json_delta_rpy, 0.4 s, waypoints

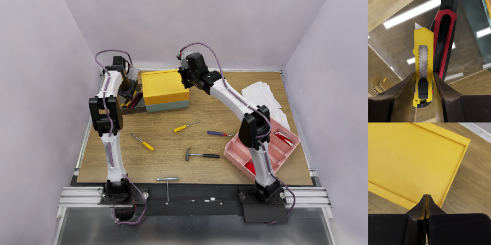R 508 47 200, 68 46 -57, 56 -83 0, 0. L 509 338 61, 32 -11 -94, -37 -93 -2, 23. Camera -156 50 961, 49 -1 -87, 0 -100 1

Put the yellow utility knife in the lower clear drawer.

{"right": {"position": {"x": 1.0, "y": 0.0, "z": -2.0}, "rotation": {"roll": 0.0, "pitch": 0.3, "yaw": 0.3}}, "left": {"position": {"x": 4.1, "y": 0.4, "z": -14.6}, "rotation": {"roll": -0.9, "pitch": -0.7, "yaw": 0.5}, "grip": 0.00}}
